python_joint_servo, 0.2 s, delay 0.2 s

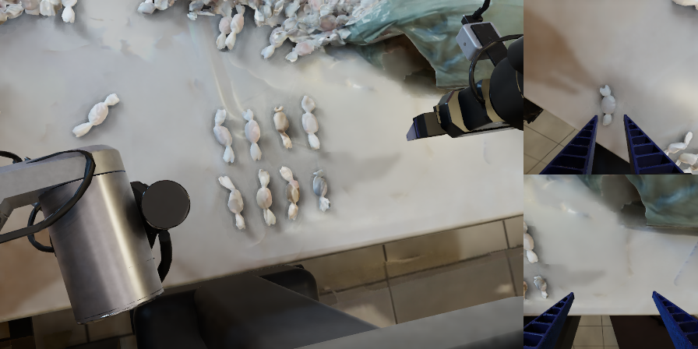R joints -48 -79 56 -130 -74 79 -26, 239 -259 101, 0 0 -100, 1 -100 0, 103. L joints -37 68 -64 -140 51 81 -36, 173 196 44, 1 0 -100, 71 -71 1, 35. Camera 177 173 718, 6 -25 -97, -17 -96 24
right.servo_j([-0.843, -1.375, 0.983, -2.272, -1.296, 1.384, -0.461])
right.gripper.move(0.103)
left.servo_j([-0.647, 1.192, -1.120, -2.442, 0.888, 1.409, -0.633])
left.gripper.move(0.035)

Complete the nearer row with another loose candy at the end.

left.servo_j([-0.606, 1.142, -1.170, -2.355, 0.813, 1.365, -0.608])
left.gripper.move(0.036)
